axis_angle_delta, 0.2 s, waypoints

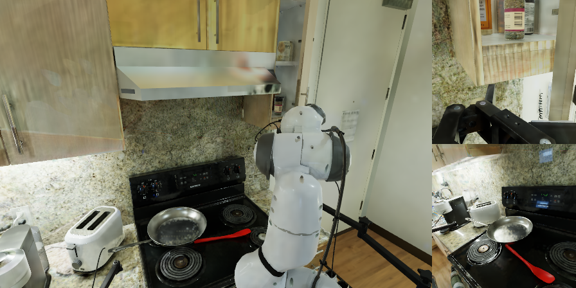R 608 -460 617, 93 -36 2, -36 -93 -3, 88. Camera -326 309 903, 89 -34 -31, -36 -93 0

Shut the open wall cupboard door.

position: 2.9 3.4 -0.4; rotation: -0.28 0.47 0.83 2.8
